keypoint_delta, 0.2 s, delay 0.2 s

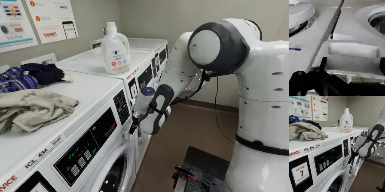R -64 627 614, -23 94 26, -35 17 -92, 84. Camera 349, 0 53 85, 100 0 0

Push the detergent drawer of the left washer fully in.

R468505513493498499497497507
